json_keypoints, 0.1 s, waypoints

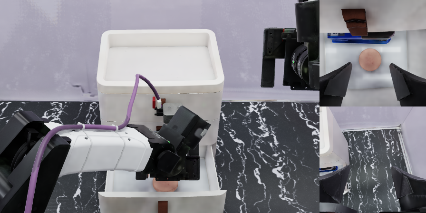R 401 -255 327, 90 -16 -40, -14 -99 8, 91. L 410 -17 68, 77 0 -64, 0 -100 0, 81. Camera -241 5 737, 80 -1 -60, 0 -100 1
{"right": {"points": [292.8, -235.5, 374.8, 409.2, -200.4, 322.8, 393.1, -310.0, 331.4]}, "left": {"points": [317.9, -17.2, 144.8, 410.2, -67.4, 68.0, 409.7, 33.6, 67.8]}}

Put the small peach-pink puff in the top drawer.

{"right": {"points": [292.2, -235.4, 373.5, 408.9, -200.5, 322.1, 393.0, -310.0, 331.6]}, "left": {"points": [327.0, -16.8, 106.5, 418.0, -67.3, 28.3, 418.0, 33.9, 28.3]}}
